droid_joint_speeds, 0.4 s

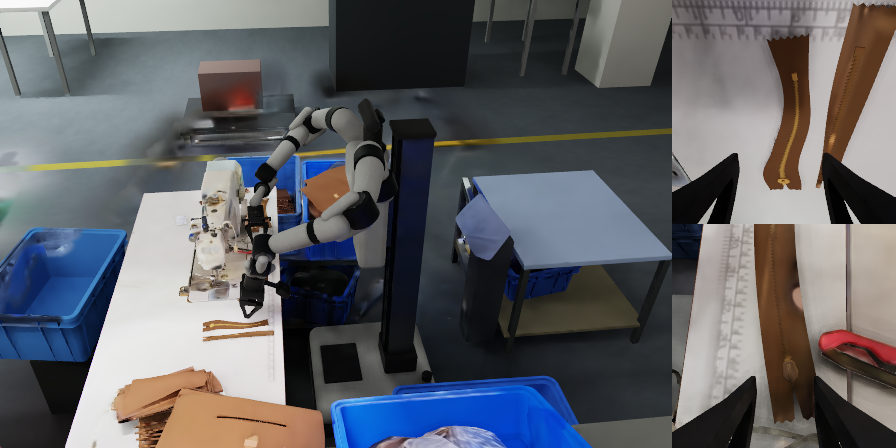R joints -48 60 -67 -117 21 21 -43, 412 -58 12, -3 59 -81, 100 4 -1, 35. L joints -71 72 -79 -99 -72 -45 -21, 443 322 54, 26 -1 -97, 0 100 -1, 52. Torso joints 520. Base. Camera 329 1641 1245, -9 -82 -56, -99 11 0

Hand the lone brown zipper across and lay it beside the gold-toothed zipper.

[0.00, 0.00, 0.00, 0.00, 0.00, 0.00, 0.00, 0.77, 0.00, 0.00, 0.00, 0.00, 0.00, 0.00, 0.00, 0.42, 0.000, 0.000, 0.000, 0.000]
